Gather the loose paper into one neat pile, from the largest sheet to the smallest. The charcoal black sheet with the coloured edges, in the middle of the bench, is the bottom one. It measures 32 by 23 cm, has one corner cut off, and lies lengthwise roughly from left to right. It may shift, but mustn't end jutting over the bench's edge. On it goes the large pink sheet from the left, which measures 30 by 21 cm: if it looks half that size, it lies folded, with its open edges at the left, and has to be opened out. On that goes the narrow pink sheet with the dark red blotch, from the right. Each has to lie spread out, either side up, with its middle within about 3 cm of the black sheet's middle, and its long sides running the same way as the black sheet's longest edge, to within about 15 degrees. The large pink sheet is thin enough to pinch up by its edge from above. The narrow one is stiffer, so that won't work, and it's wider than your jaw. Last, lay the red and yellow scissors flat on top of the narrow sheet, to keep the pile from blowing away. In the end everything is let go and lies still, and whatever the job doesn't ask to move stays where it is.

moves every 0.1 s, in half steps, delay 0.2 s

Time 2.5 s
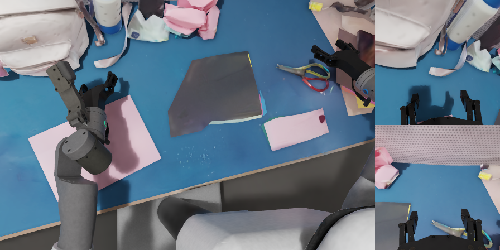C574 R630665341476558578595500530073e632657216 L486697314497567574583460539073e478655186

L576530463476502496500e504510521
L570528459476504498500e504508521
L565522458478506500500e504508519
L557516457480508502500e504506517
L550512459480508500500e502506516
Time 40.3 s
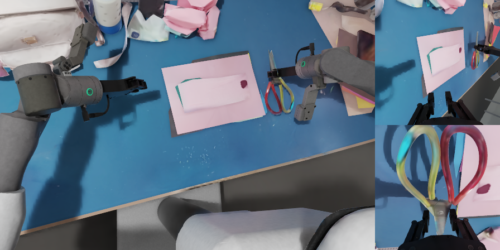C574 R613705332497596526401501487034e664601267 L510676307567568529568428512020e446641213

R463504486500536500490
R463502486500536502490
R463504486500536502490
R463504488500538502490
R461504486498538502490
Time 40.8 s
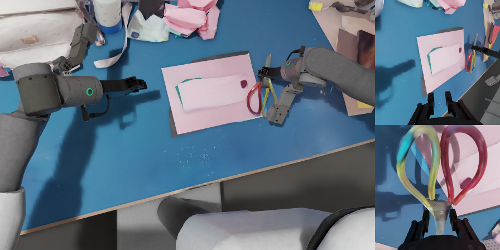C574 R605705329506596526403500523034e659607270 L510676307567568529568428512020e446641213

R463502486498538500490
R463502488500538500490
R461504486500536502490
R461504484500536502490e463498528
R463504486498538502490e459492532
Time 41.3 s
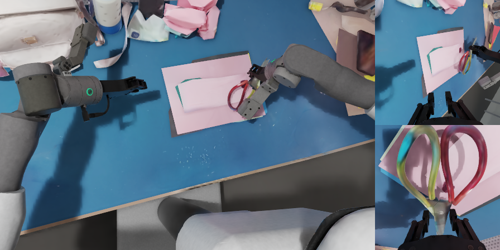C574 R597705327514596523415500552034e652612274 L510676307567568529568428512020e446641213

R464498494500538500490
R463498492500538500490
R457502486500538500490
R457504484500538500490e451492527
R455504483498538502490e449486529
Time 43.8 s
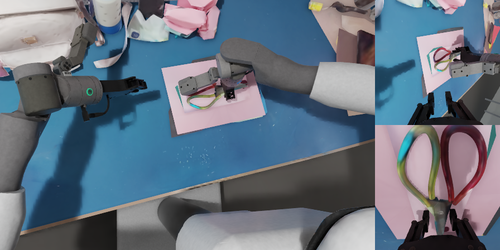C574 R576714320525597507474500597034e623612287 L510676307567568529568428512020e446641213

hold
hold
hold
hold
R500498500502500500525
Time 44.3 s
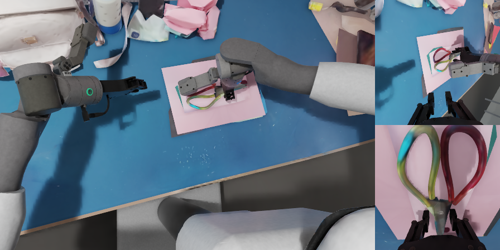C574 R576714319525597506475500597034e623612287 L510676307567568529568428512020e446641213

R500498500502500500525
R500500500500500500521
R502500502500500498506
hold
hold
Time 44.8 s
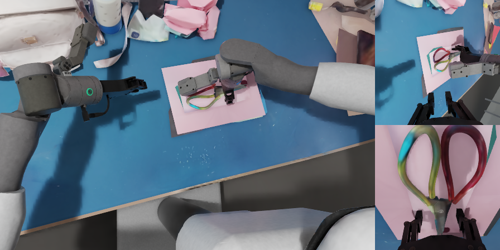C574 R576714319525597507475500597057e623611287 L510676307567568529568428512020e446641213

hold
R502460500
R502420498
R520404502
R534408499
R547412497e548412499
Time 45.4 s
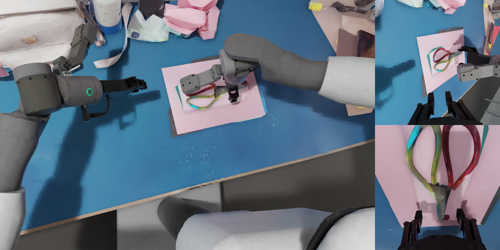C574 R576704318525596506474500597058e626605288 L510676307567568529568428512020e446641213

R549414495e547408493
R536446506
R512482503
hold
hold
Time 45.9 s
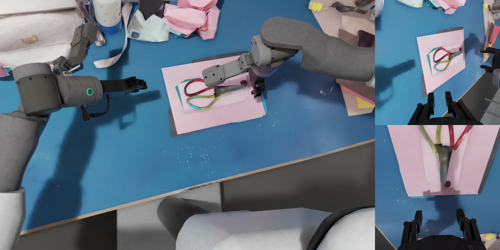C574 R585687318525596507474499597058e635588288 L510676307567568529568428512020e446641213

hold
hold
hold
hold
hold
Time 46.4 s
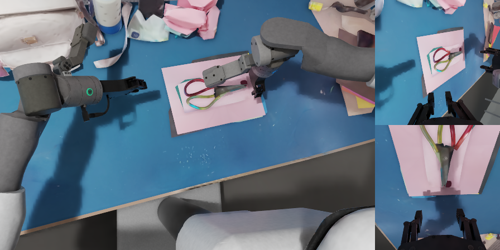C574 R585687317525596507474500597058e635588288 L510676307567568529568428512020e446641213

hold
hold
hold
hold
hold
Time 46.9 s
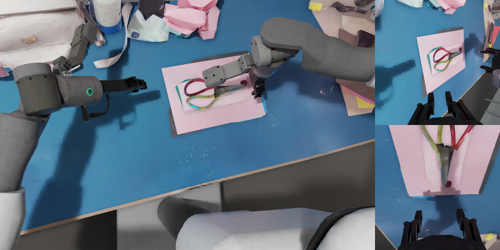C574 R585687317525596507474500597058e635588288 L510676307567568529568428512020e446641213

hold
hold
hold
hold
hold
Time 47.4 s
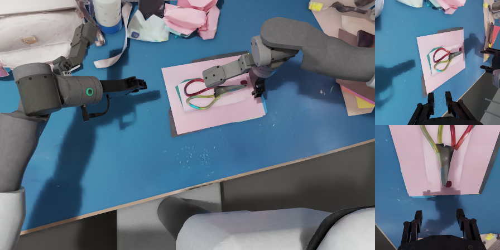C574 R585687317525596507474500597058e635588288 L510676307567568529568428512020e446641213

done
